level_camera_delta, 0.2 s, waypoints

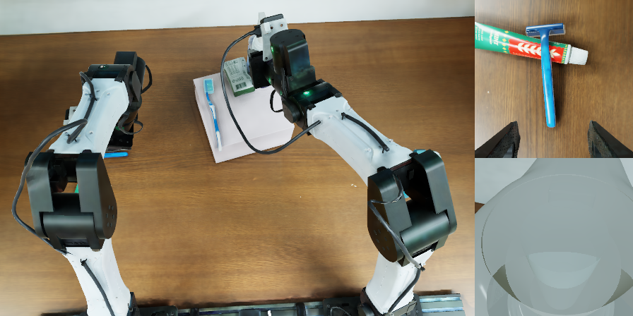R 54 713 522, -28 50 82, 95 1 32, 48. L -284 812 356, -43 90 -4, -10 0 100, 45. Camera 899, 0 93 36, 100 0 0

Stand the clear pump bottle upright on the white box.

R510515499497504499456 L503505497499498499499
